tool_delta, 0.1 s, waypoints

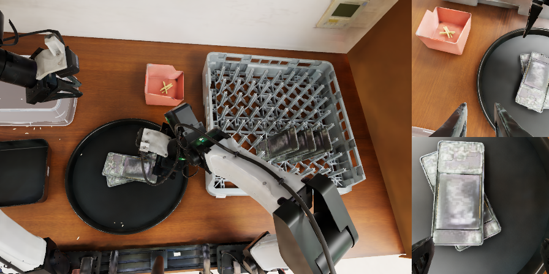R -38 667 229, -55 83 14, 13 -8 99, 92. L -229 519 328, 63 75 21, 28 3 -96, 25. Camera 760, 14 91 39, 99 -15 0

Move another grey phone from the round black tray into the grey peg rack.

R524473543507519506501 L500499500500499500499
